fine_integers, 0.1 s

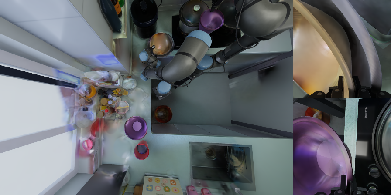R 308 -413 331, -34 28 -90, 78 -45 -43, 8. L 439 73 95, 44 -52 -73, 6 83 -55, 17. Camera -84 366 1000, 11 4 -99, -52 -85 -9
30767,-41282,33145,-23548,-13365,2227,785,43881,7264,9464,-1027,25658,-7944,1710

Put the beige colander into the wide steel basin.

30748,-41300,33155,-23552,-13384,2233,2,43950,7170,9597,-1068,25625,-7910,2126
